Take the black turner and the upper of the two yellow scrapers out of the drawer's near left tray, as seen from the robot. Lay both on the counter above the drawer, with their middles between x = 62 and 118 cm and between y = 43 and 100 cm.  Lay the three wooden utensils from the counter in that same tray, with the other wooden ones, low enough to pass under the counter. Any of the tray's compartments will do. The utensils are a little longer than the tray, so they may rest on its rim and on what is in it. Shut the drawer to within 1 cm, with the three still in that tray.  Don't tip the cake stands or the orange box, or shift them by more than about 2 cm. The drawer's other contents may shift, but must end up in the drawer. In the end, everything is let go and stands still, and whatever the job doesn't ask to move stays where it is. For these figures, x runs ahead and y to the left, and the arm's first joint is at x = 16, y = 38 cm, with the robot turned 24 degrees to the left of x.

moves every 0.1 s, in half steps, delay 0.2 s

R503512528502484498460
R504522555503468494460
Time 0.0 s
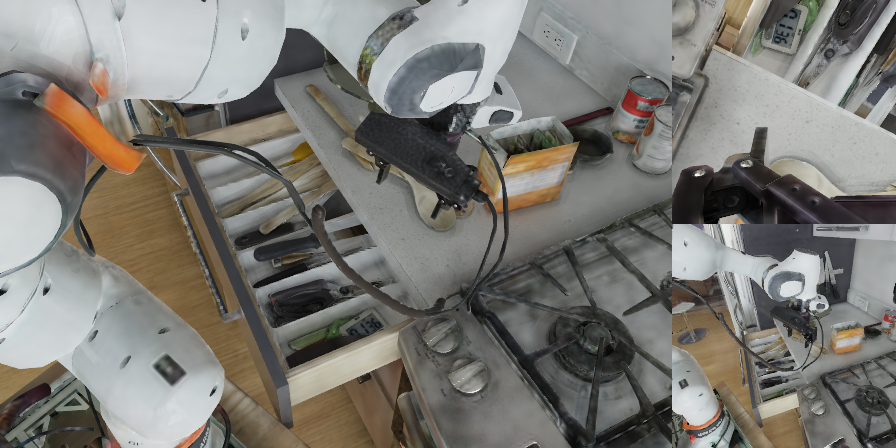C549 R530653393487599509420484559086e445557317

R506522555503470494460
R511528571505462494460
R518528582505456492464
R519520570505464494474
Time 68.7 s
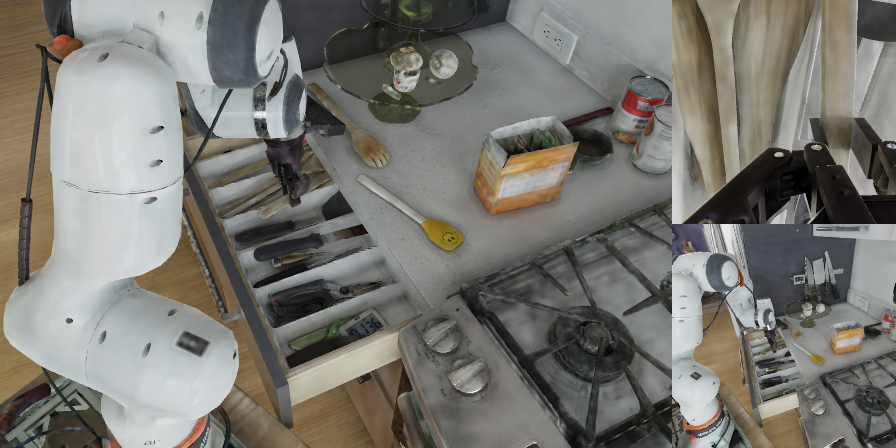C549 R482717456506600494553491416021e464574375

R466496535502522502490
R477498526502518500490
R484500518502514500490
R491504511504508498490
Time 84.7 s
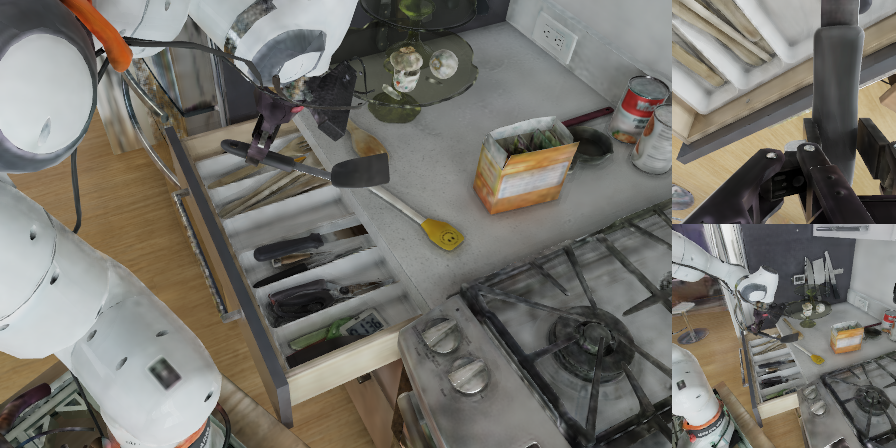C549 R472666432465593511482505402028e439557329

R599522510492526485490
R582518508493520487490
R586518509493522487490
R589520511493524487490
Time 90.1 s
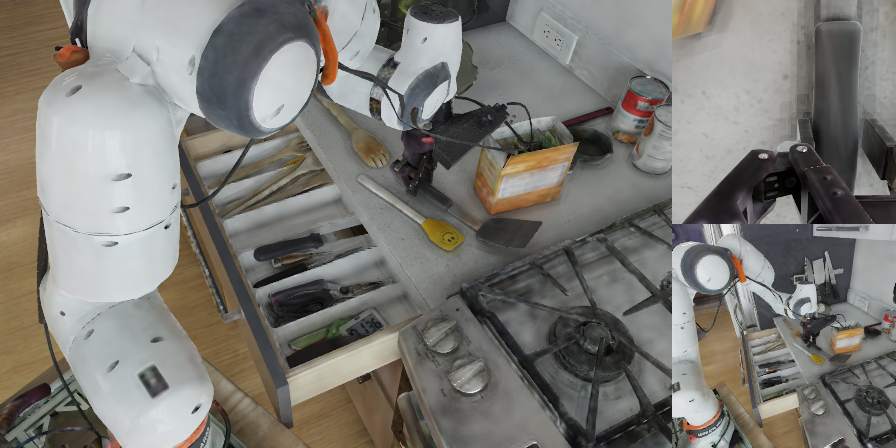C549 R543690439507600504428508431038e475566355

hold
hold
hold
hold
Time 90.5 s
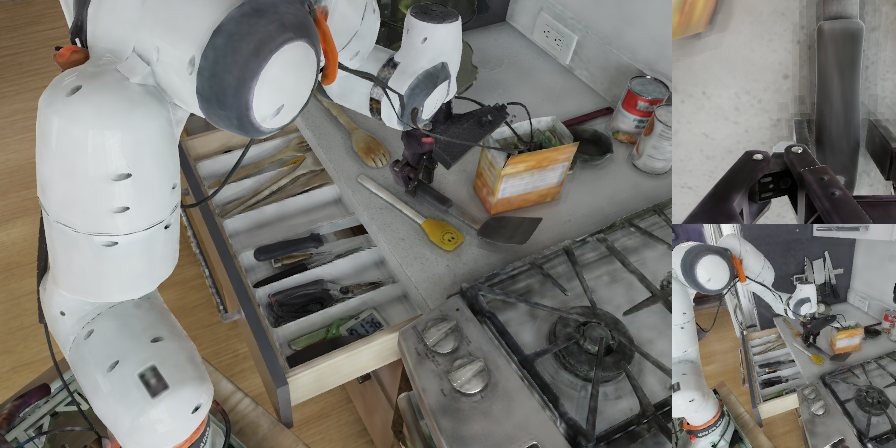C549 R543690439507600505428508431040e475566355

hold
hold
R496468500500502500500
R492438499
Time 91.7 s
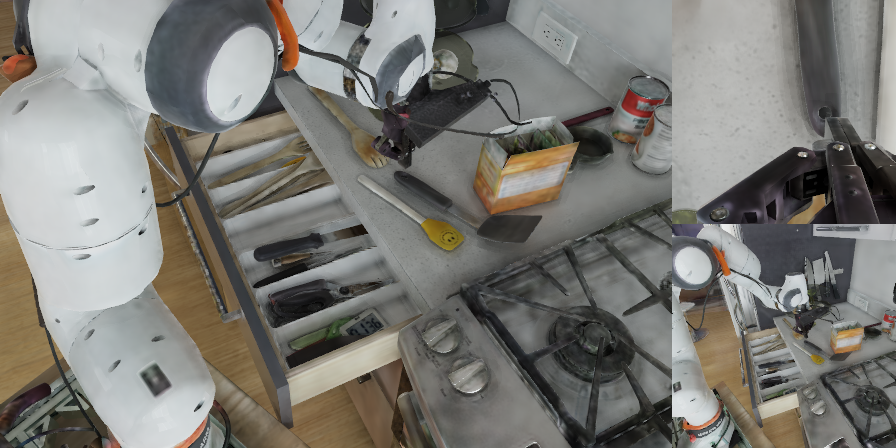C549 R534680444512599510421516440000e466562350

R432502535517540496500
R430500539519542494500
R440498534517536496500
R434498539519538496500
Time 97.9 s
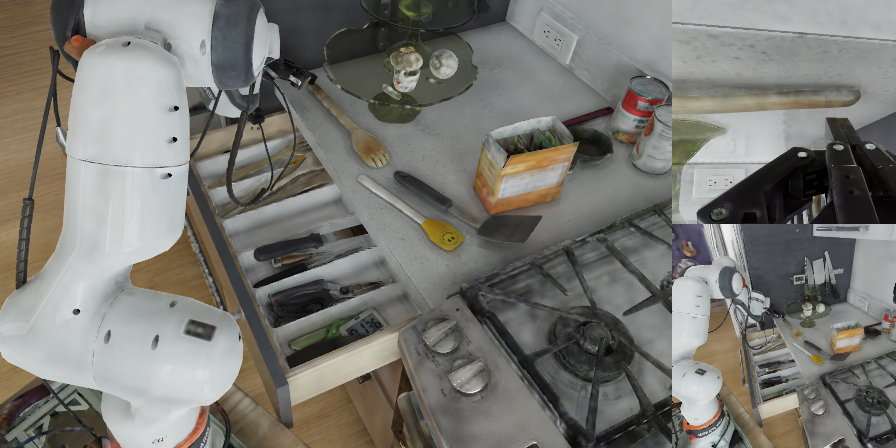C549 R493686516565561546444498583000e459584388

R527502513
R554504526
R561506530
R553510536
R536518536
R518530536
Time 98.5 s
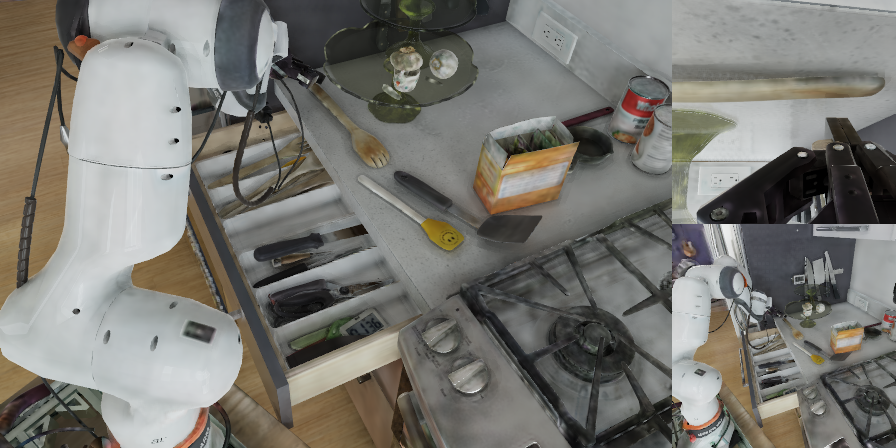C549 R499685515566561545444499583000e460585388

R509540533
R503540532
R503534530
R503526530
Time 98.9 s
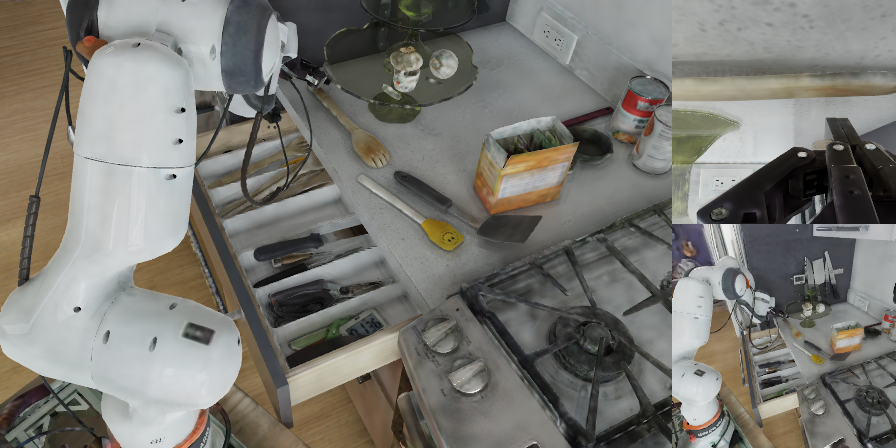C549 R502687516566561544445499583000e462586389

R501518528
R490514521504496498500
R476512514506496499500
R454512497506498499500
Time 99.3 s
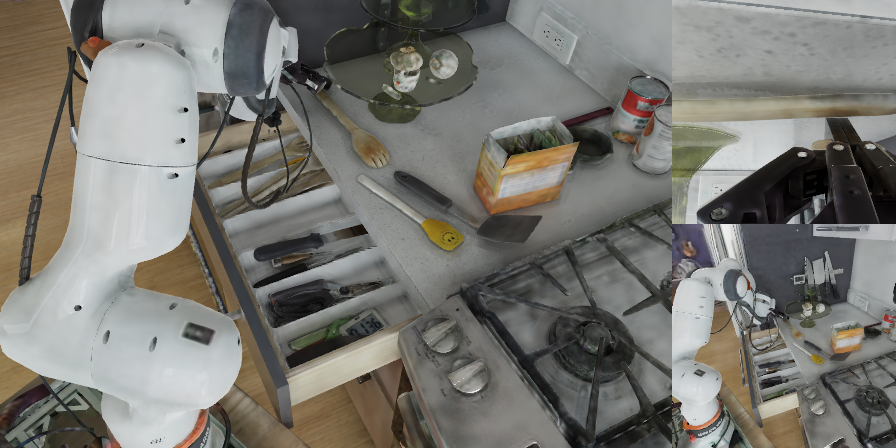C549 R501689516565562544444500583000e462587390

R436512479
R428508460
R427500446
R429500430
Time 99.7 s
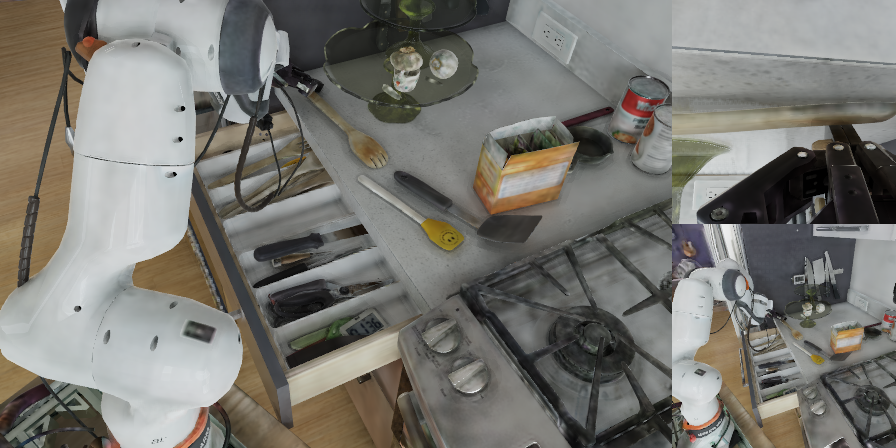C549 R495691516564562545443499582000e460586390

R434500423
R438500417
R443500414
R464480436498494498500
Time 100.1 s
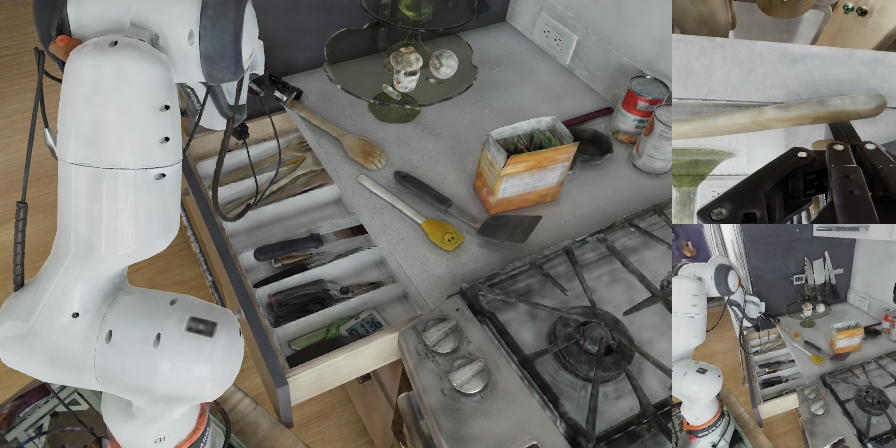C549 R484691508564562545443499582000e456581386

R484458462496488496500
R502450482490474495538
R505454492482462496538
R507470493476454498534
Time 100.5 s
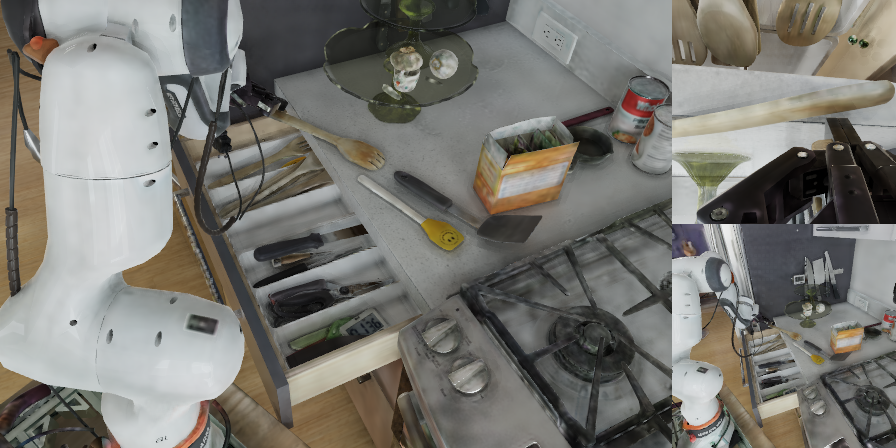C549 R478689499563563546441501581002e453576380

R509482491474450499525
R505490490472450499516
R503494492472450499507
R499496492472450499500
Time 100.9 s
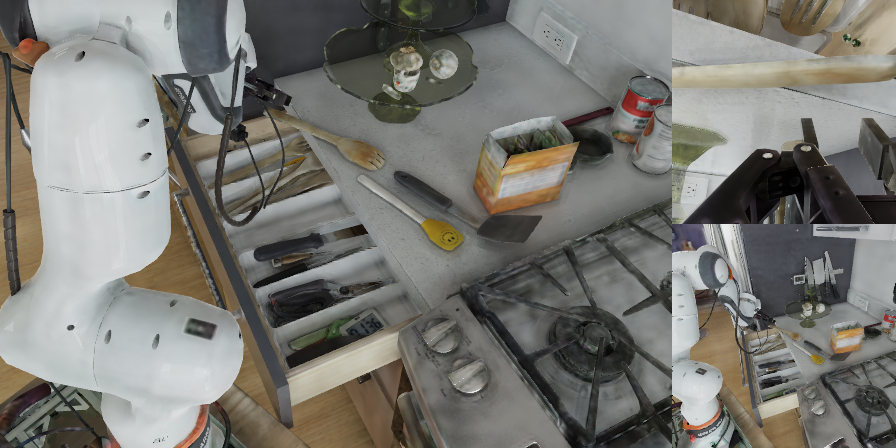C549 R478685497553568551425510566035e455572374

R497496492472448499500
R499496492472448499500
R499496492472448499500
R499496494474450499500
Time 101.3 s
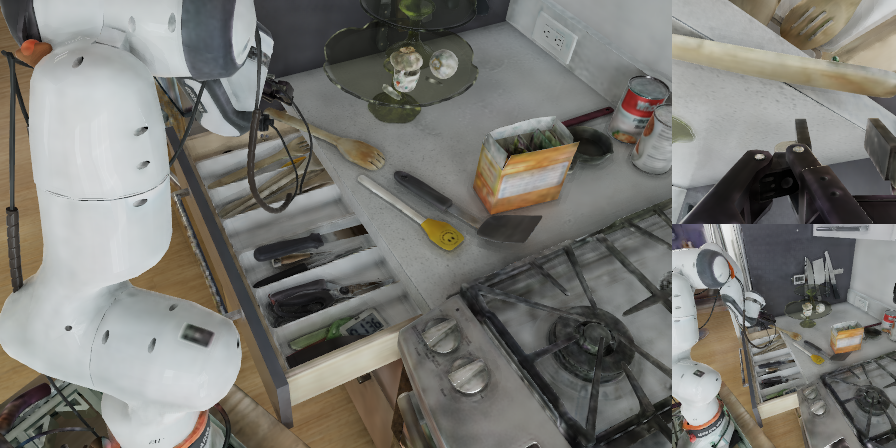C549 R478684496540576551411518543039e458570372

R497496494474450497500
R495496491474448497500
R495496491474448499500
R497496492474448499500
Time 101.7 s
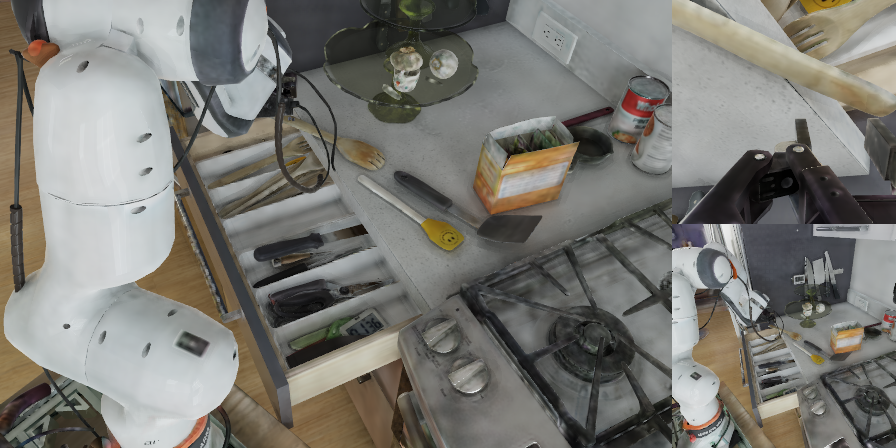C549 R477684494528583548404523517039e461569369

R499496492474448499500
R503496490474448497500
R503498490472450497500
R503498494472450497500
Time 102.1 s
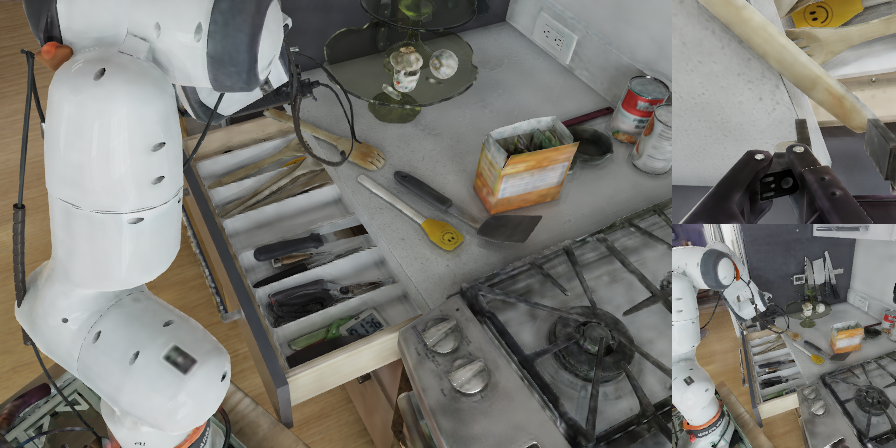C549 R476684492516590541403523488039e465569367

R502496498472450499500
R503494506472450499500
R505494515474452501500
R506498519474452503500
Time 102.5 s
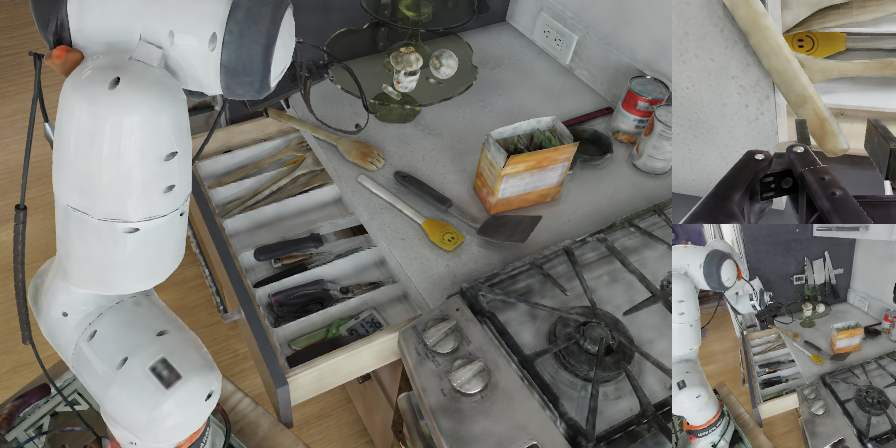C549 R475684487509595530411521460039e468568365

R506500521473452505500
R508502523473452505500
R509502525473452505500
R511504525475456507500
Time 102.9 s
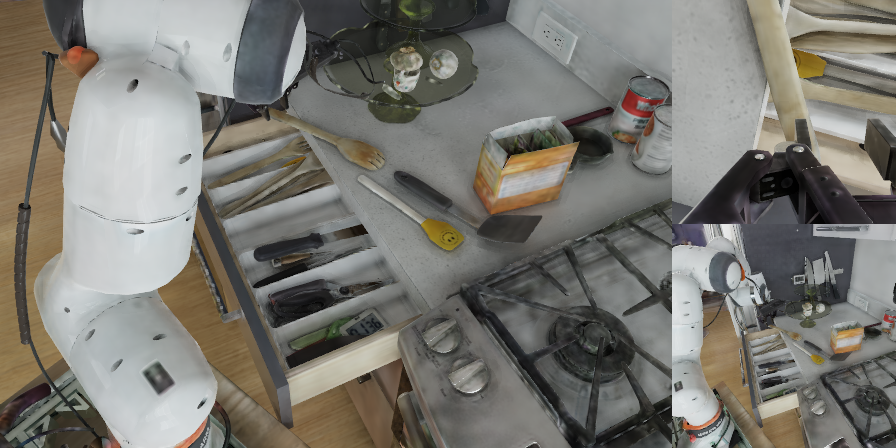C549 R475684485505598517424515436039e470570366

R511504527477460508500
R517508532485472507500
R520510536491482505500
R524514537496490504500
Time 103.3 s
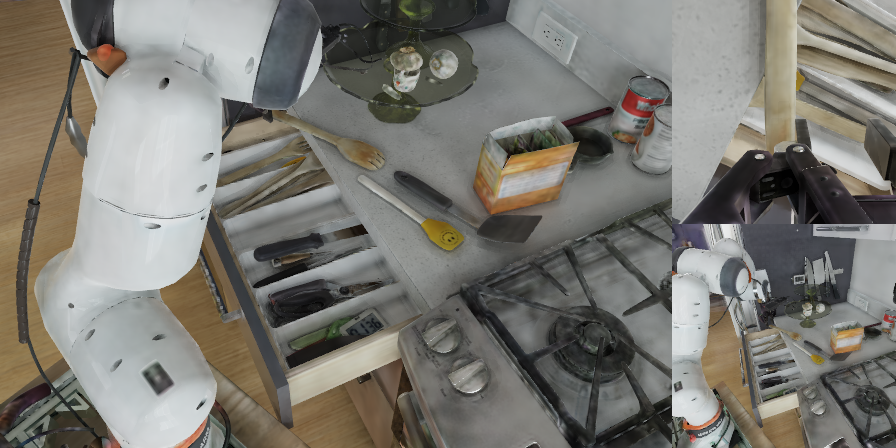C549 R475684483502600504441504419039e474573370

R526514537496494502500
R529514535
R527510535
R523508533
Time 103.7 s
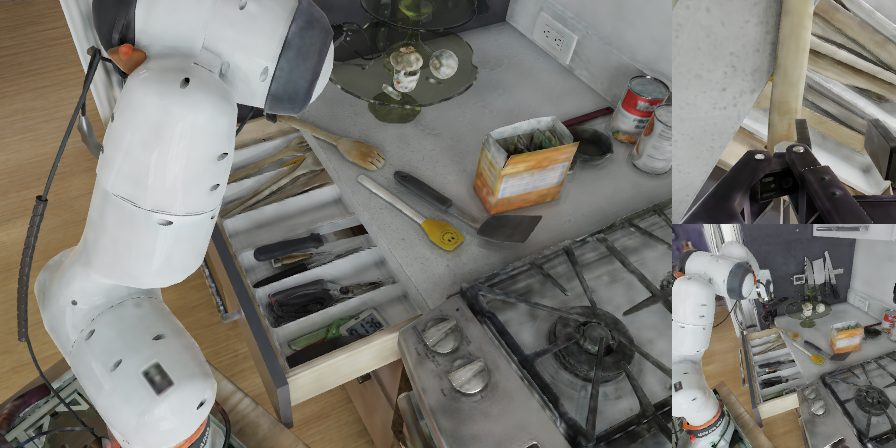C549 R476685484500600500446500416039e476575372

R519506530
R519504528
R517504526
R515504526
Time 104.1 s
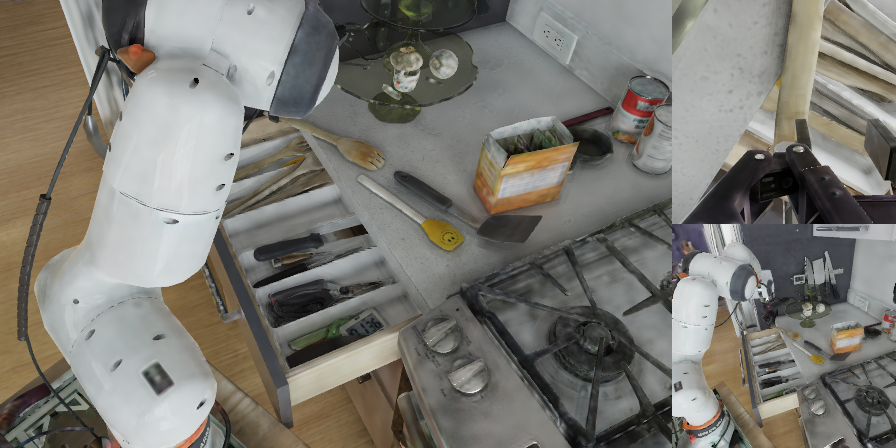C549 R477686485500600500447499415039e478577373

R512502521
R508500515
R503498506
R500496500
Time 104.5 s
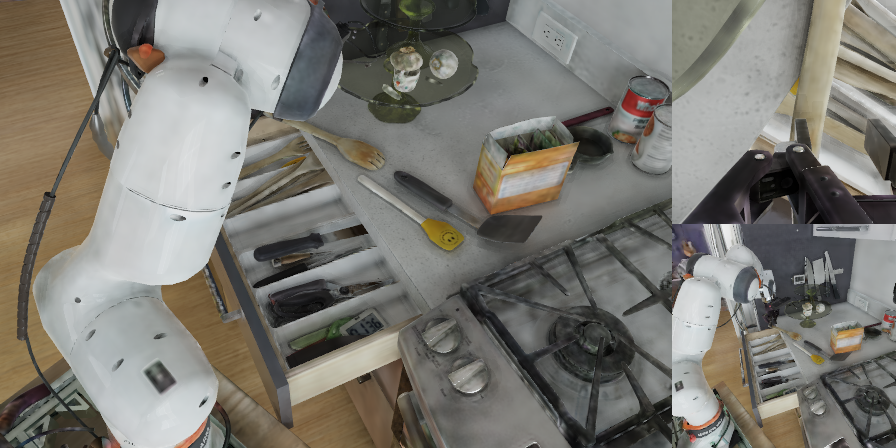C549 R479687488500600500447500415039e479579375

R498496498
R498496496
R499496494
R501496494
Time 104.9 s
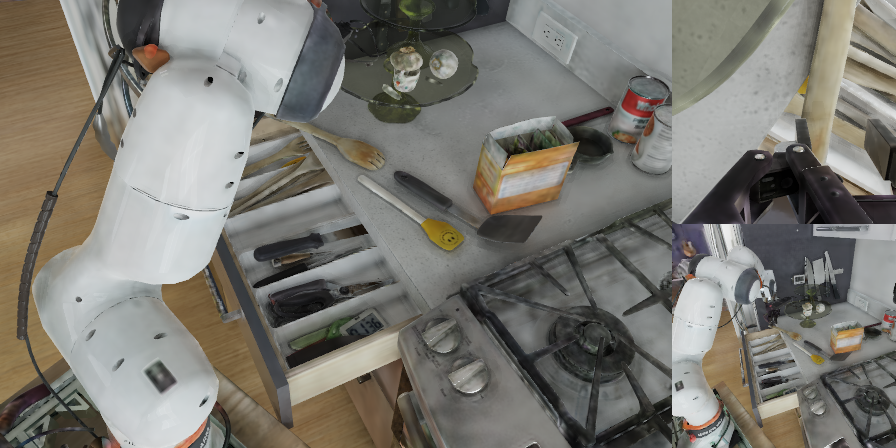C549 R480687489500600500447500415039e479580376

R501496494
R501496494
R501496494
R501496494
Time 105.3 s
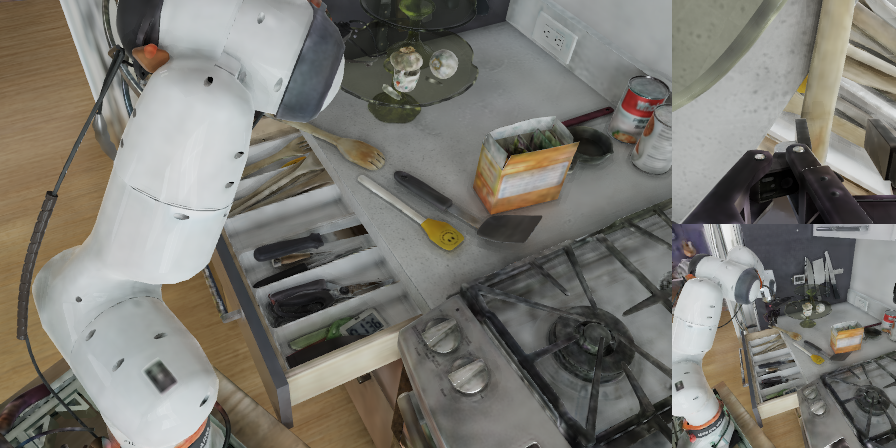C549 R479687489500600500446500416039e479580376

R501496494
R501498494
R501500494
R499502494
R498502496
hold
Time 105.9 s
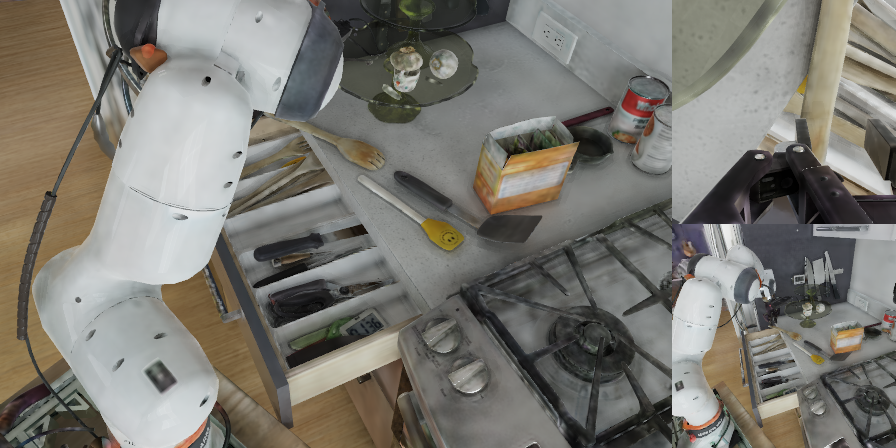C549 R479686489500600500446500416039e479579376

hold
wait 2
R488508521498508498500
R474516539495520493500
R474530539495518493500
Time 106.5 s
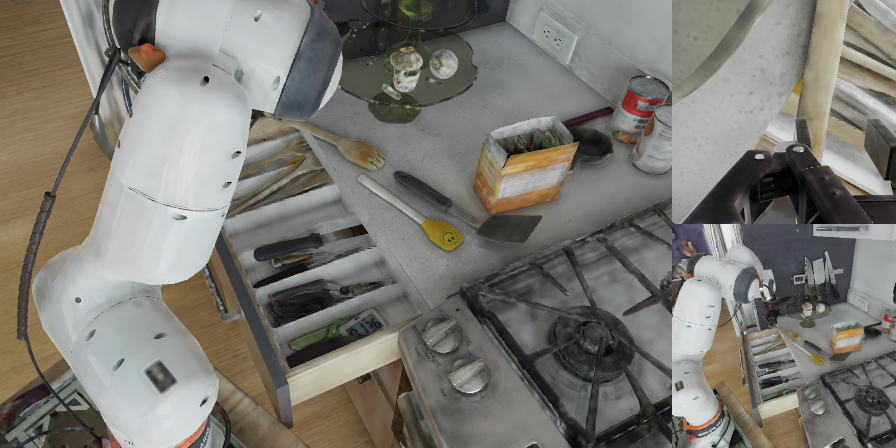C549 R479686488501600499446500416039e478579376

R478542538496510496500
R489548531
R501552524
R505542525
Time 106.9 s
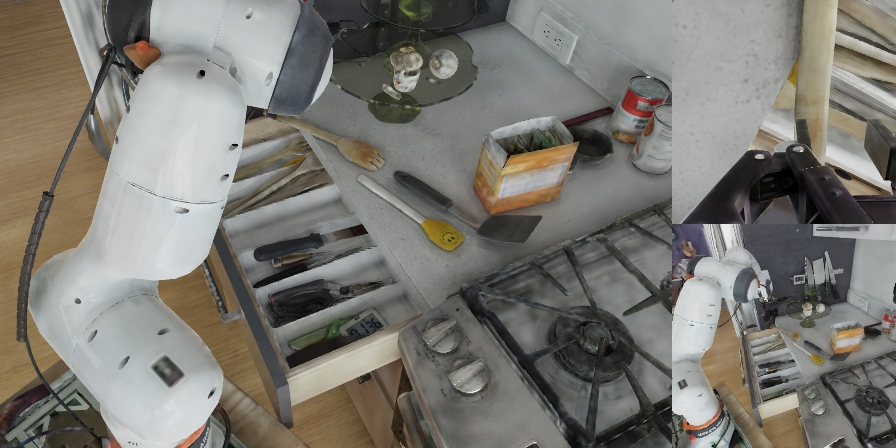C549 R476688490505600498440501420039e476581379

R503532528
R499522530
R497516532
R495516530504500502462
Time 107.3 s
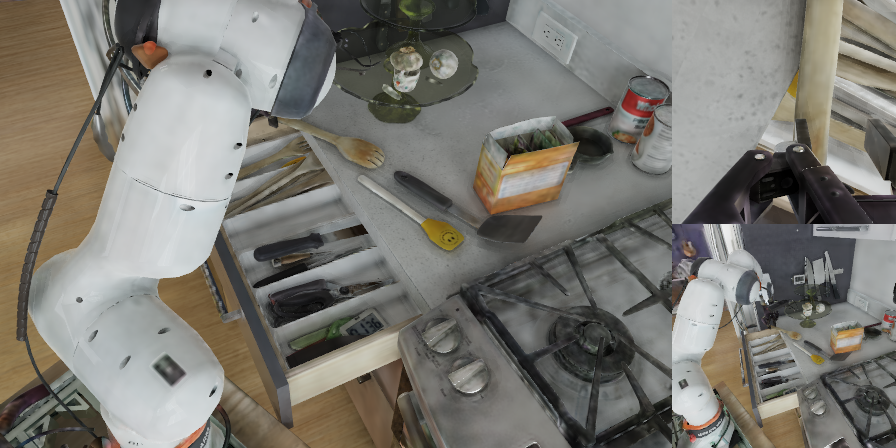C549 R477693490505600496440499420039e477582380

R495516530502500502462
R495516530502500502466
R495516526502500502475
R496512520502500502485
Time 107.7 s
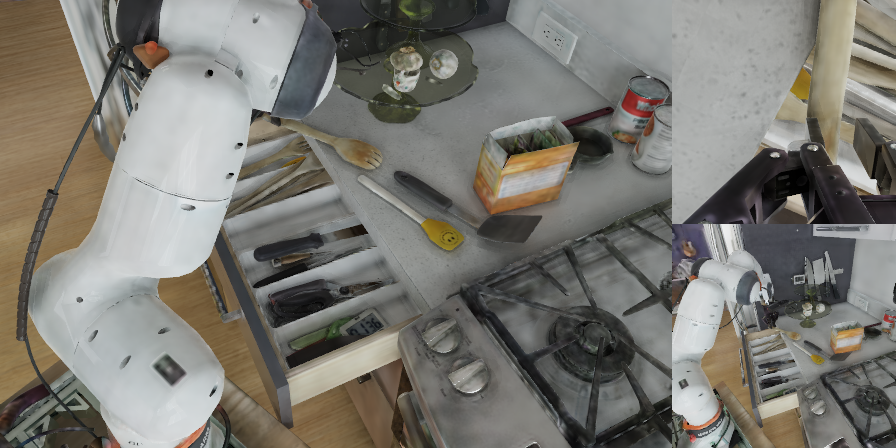C549 R477693491505600496440500420020e477583381

R499508512502500502495
R502500504
R502496500
R502494496
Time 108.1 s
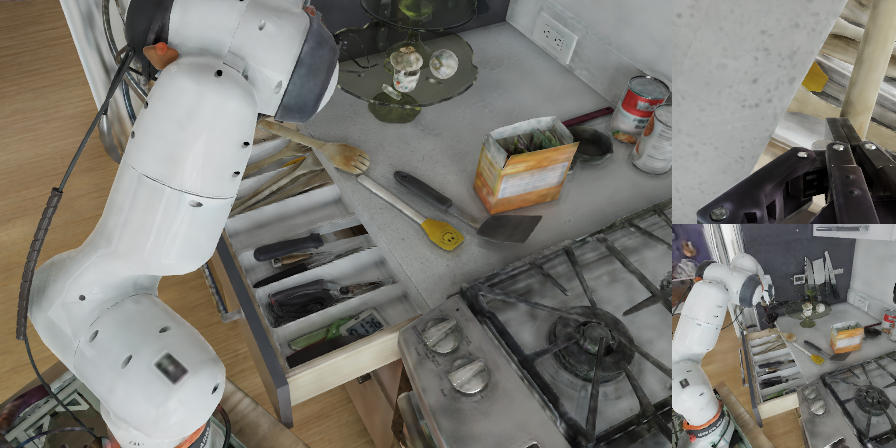C549 R476695494503600497440500420000e478586383

R500494496
R501494494
R501496494
R501496494
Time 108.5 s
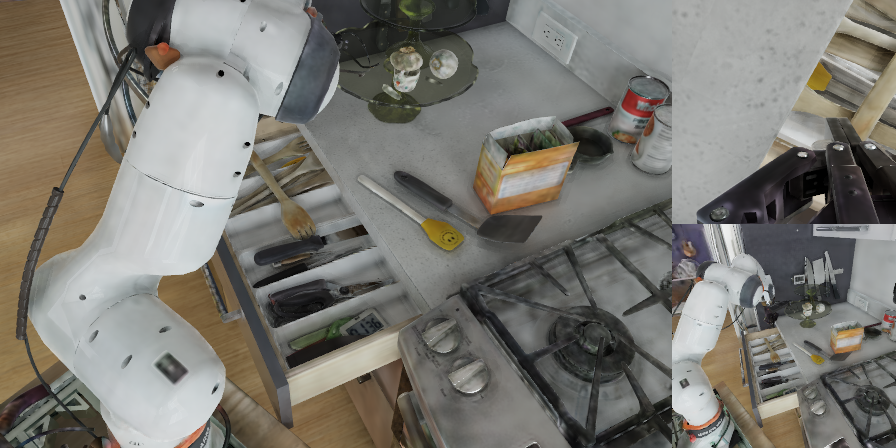C549 R476695494503600497439500420000e478586383

R491472491
R483448490
R475426487
R470412481
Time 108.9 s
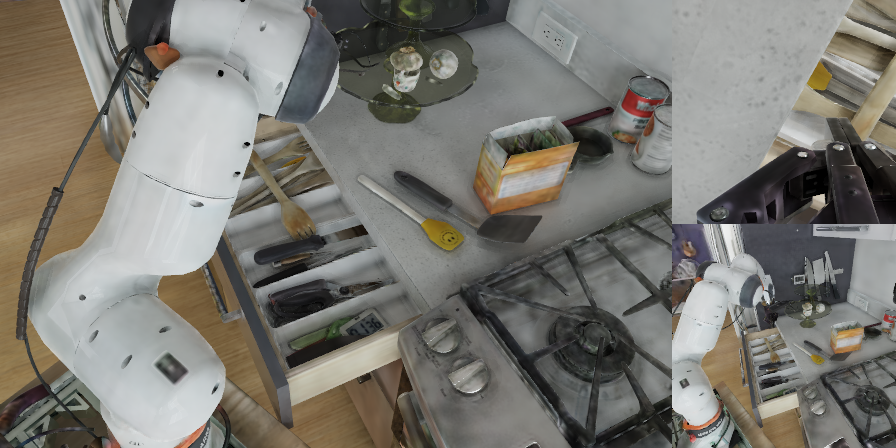C549 R476694495503600498440500420000e478586383

R476432475
R485458474494500501500
R493484475494500501500
R495500475492500503500
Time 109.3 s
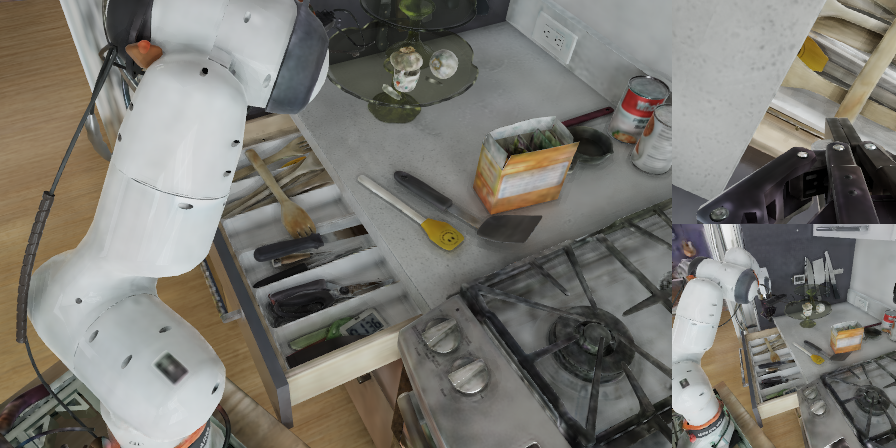C549 R473684496505600500440503420000e475582380

R495506475492500503500
R494506477494500503500
R494502483496500504500
R497500488
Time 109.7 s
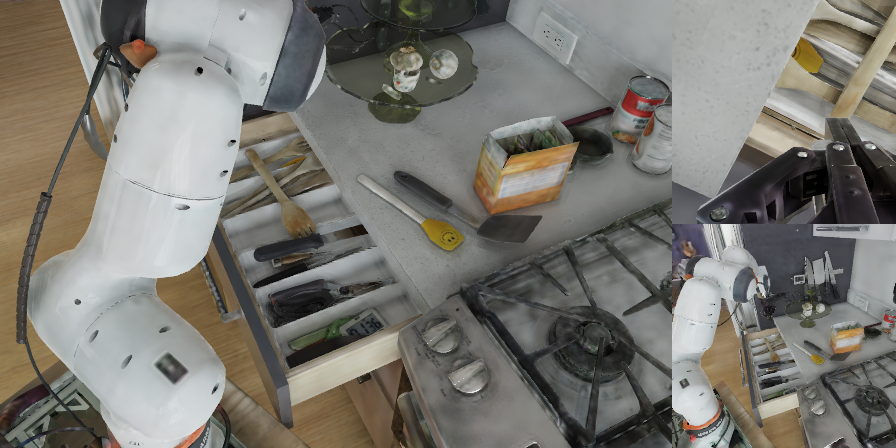C549 R473683494505600499440502420000e474581380

R501496492
R503496494
R502494496
R500496498
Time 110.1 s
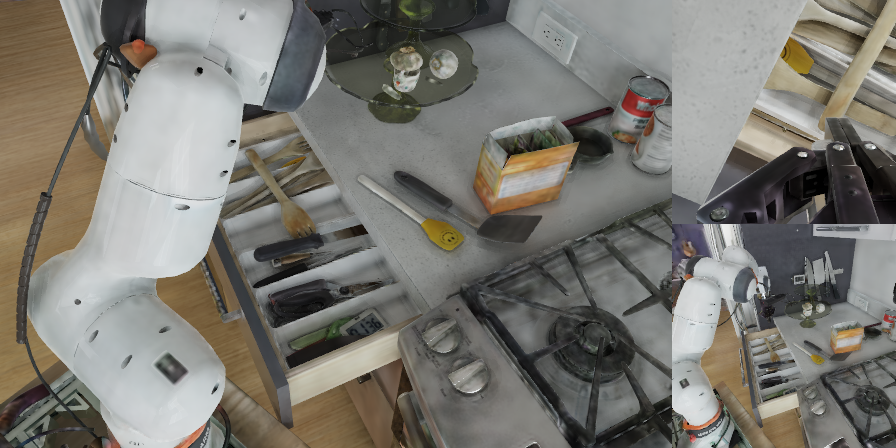C549 R472683493503600497439500420000e474581380

hold
hold
hold
hold
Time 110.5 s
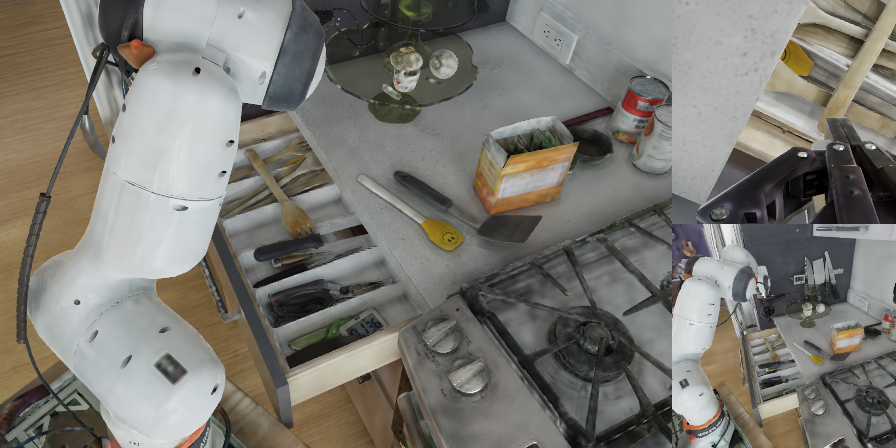C549 R472683492504600497440500420000e474580379

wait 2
R489528493500516500540
R477554486500530500540
R477552488502530500538
R473566489504536500529
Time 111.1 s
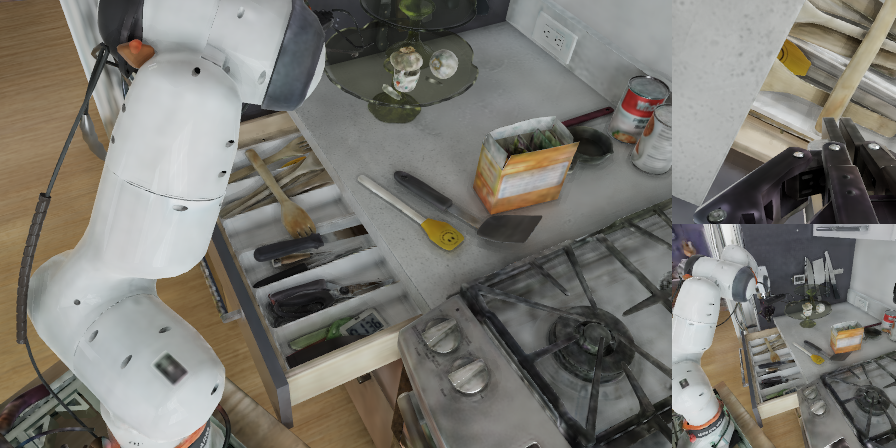C549 R472684491503600496438499422008e474580379

R469574493504542498520
R474562497504536498510
R470570499504536498500
R468580501506536499500
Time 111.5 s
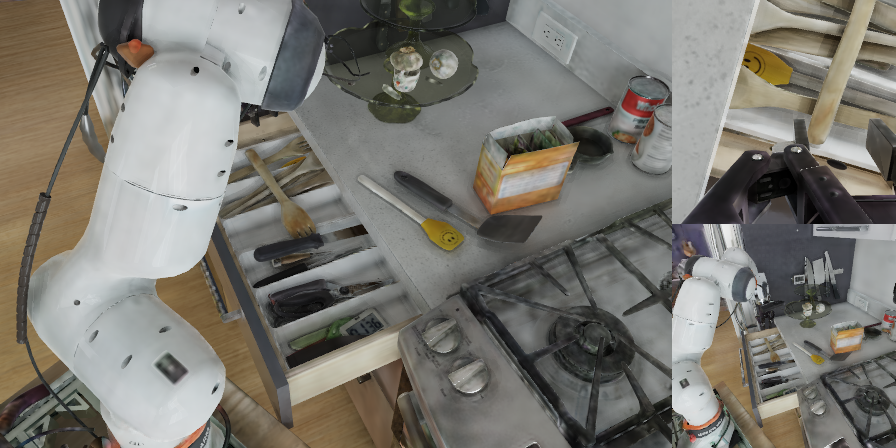C549 R468692487502600495426498432042e474580379

R472580503506536499500
R477590506504528498500
R485592510504520498500
R490588515504514498500
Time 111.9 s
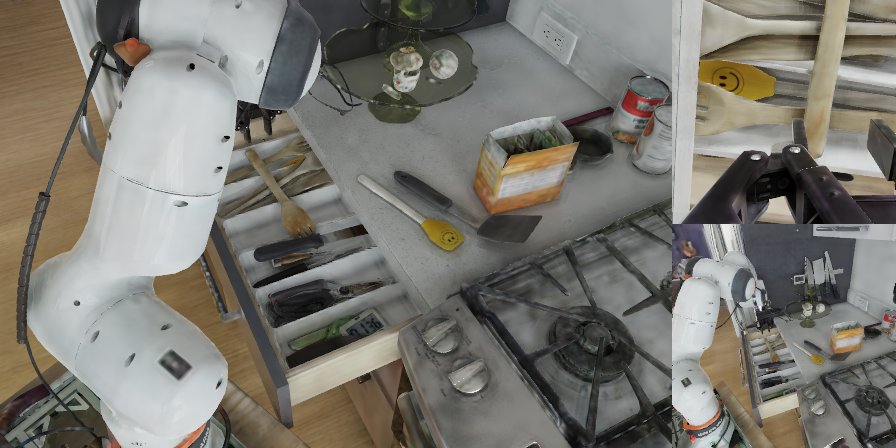C549 R465701484501600495417498445042e473581381

R494580517504510496500
R496560520504506496500
R498552520504504496500
R498544522507504495500
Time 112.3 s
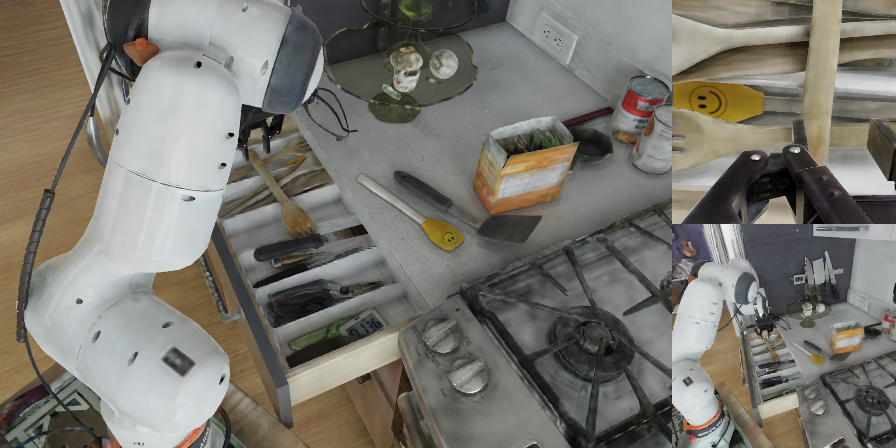C549 R463712483500600494413497450042e474585384

R500542522507504495500
R498536522505502494500
R496536520505502494500
R496536522505502494500
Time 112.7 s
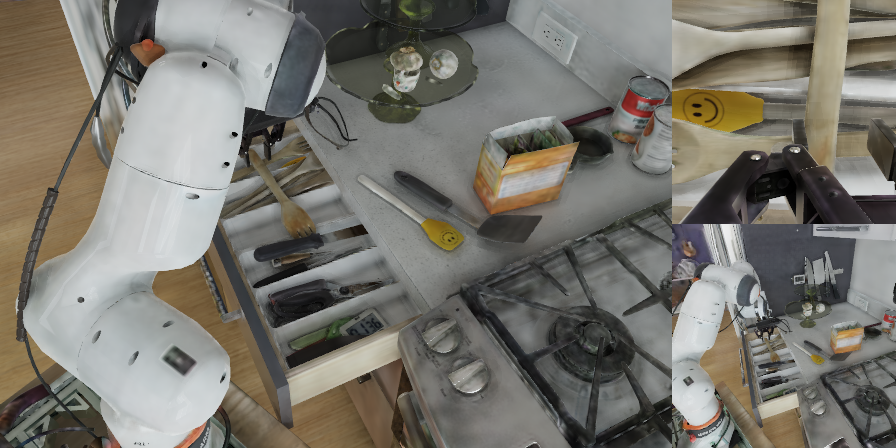C549 R463716483500600495413497451042e474587386

R498536522505502494500
R498534522504502496500
R498534522504502496500
R498532522504502496500
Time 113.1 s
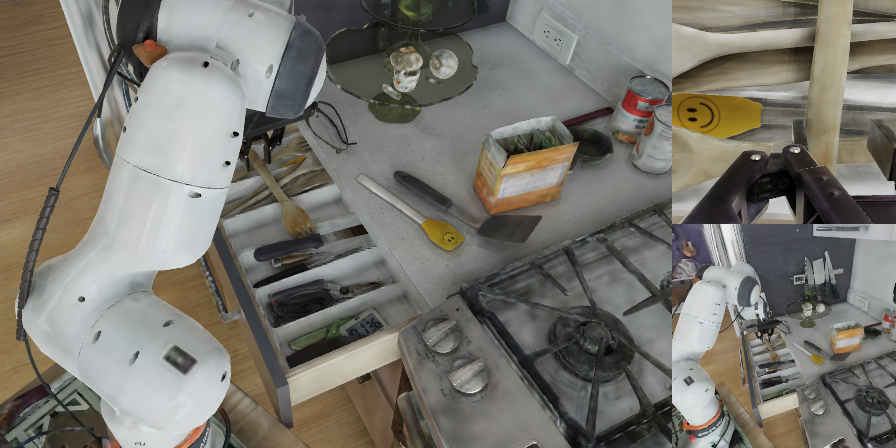C549 R463718483500600494413497450042e474588387

R498528524505502494500
R498524524505502494500
R498522524505502494500
R497520526505502494500
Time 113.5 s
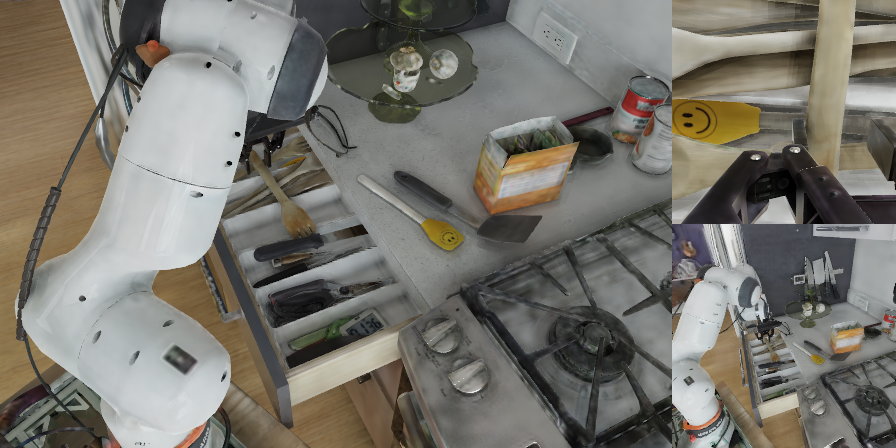C549 R463720482500600494413497450042e475589387

R499520526505504494500
R498518522504502496500
R498514518
R501508512
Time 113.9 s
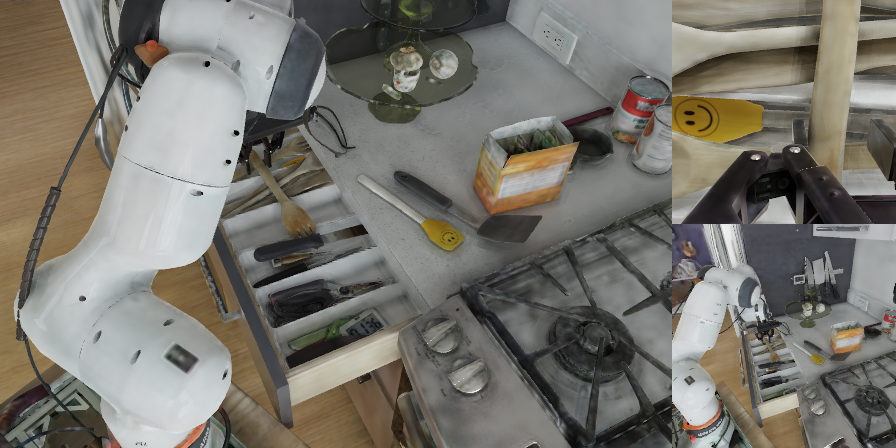C549 R463721484501600495413499451042e474590388

R503502506
R504498502
R502496498
R500496496
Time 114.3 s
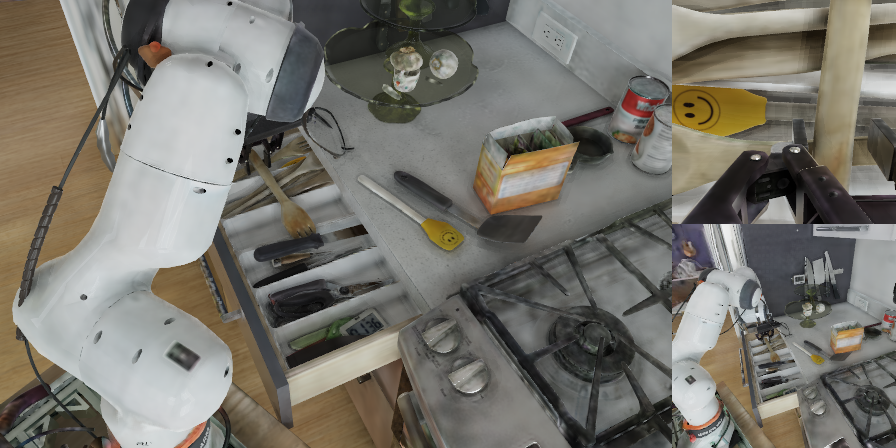C549 R463723486502600496413500451042e474592390

R498496496
R498496496
R498496496
R498496496
R498496496
R498496496
R498496496
R498496496
R500496496
R501496494
R501498494
R501498494
R501498494
R501498494
R501498494
R500498496
R502500496
hold
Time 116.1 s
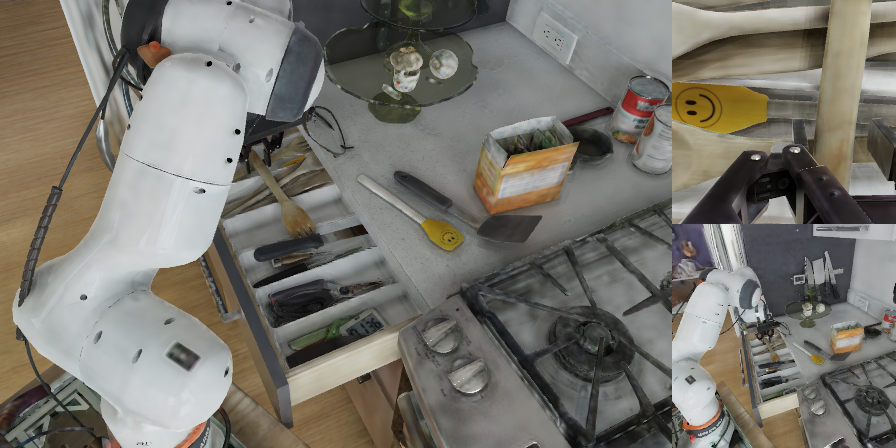C549 R463723486502600497413500451042e474591390

hold
hold
hold
hold
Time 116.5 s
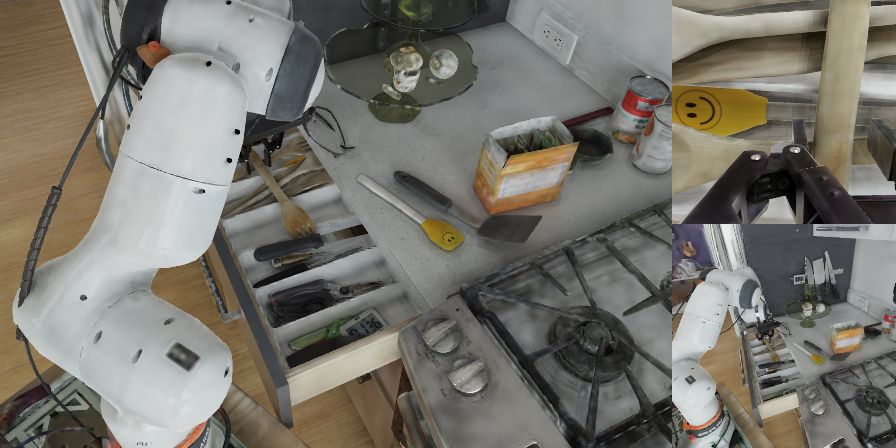C549 R463723485502600497413500451042e474591389

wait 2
R498500500500500500460
R498500502500500500460
R498500502500500500462
R498500500500500500472
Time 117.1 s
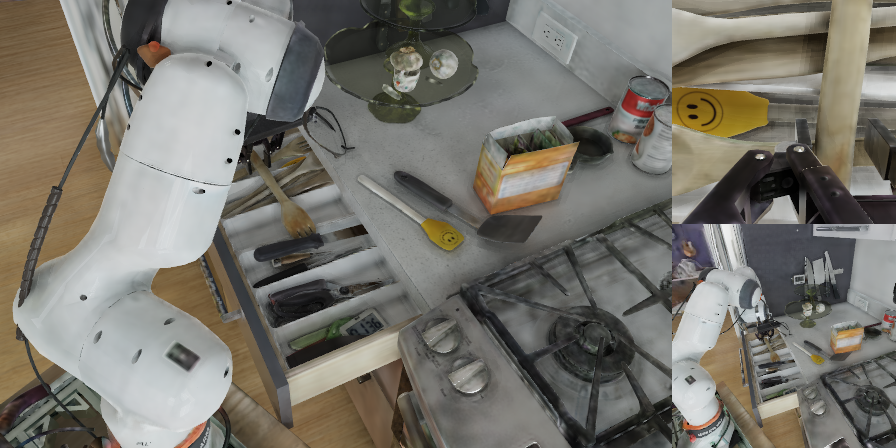C549 R463723485502600497413500451033e474591389

R498500500500500500475
R498500500500500500475
R500500500500500500475
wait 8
R500478500
R500456500
R500436500
R500422498
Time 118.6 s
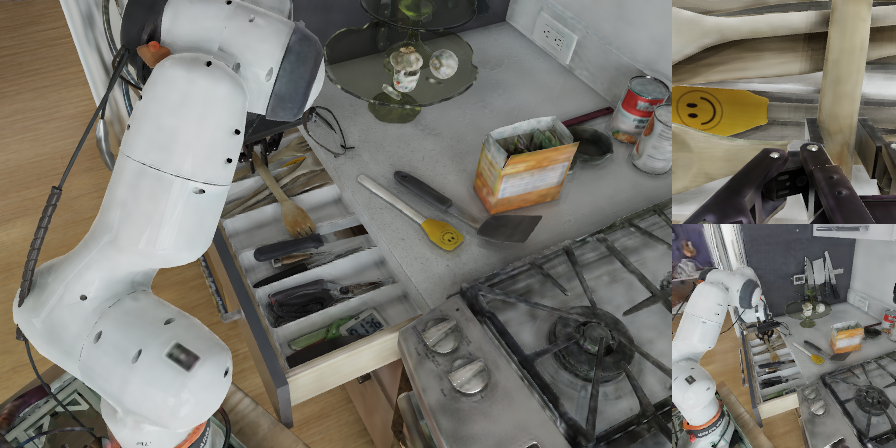C549 R463722486502600497413500451025e474590389

R503438494
R503462492
R503486490
R501500492
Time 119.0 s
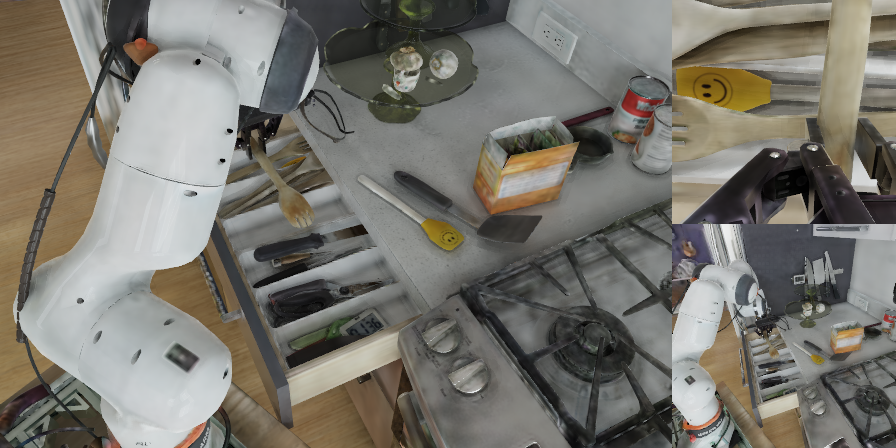C549 R463713487502600497413501452025e472587386

R501504494
R502502496
hold
hold
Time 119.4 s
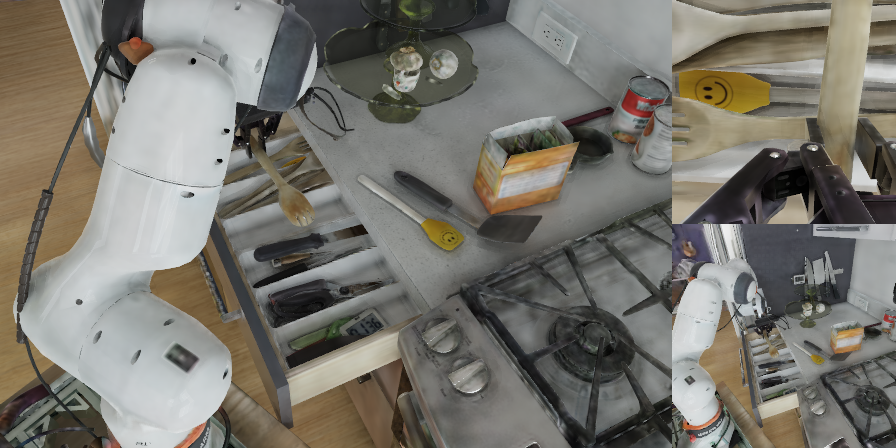C549 R463712486503600497413501451025e472585385

hold
hold
hold
hold
